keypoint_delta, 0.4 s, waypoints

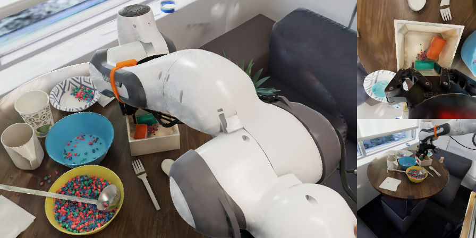R -101 759 687, 0 100 0, -97 0 -24, 68. Camera 787, -1 74 67, 100 2 0

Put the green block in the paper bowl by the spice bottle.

R505501500495501497504500499
